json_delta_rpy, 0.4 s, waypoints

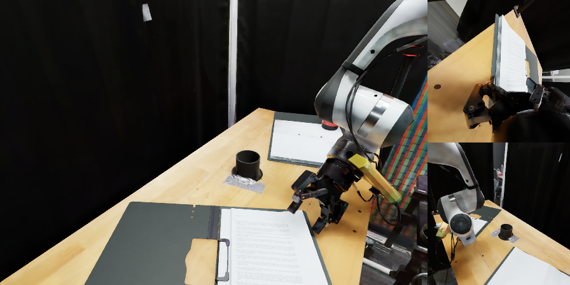R 433 244 44, 19 74 -64, 60 43 67, 88. Camera 358 661 474, 55 -67 -50, -77 -63 -1

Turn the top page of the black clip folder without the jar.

{"arm": {"position": {"x": 1.0, "y": 1.4, "z": 6.8}, "rotation": {"roll": 0.0, "pitch": 0.3, "yaw": -0.5}}}
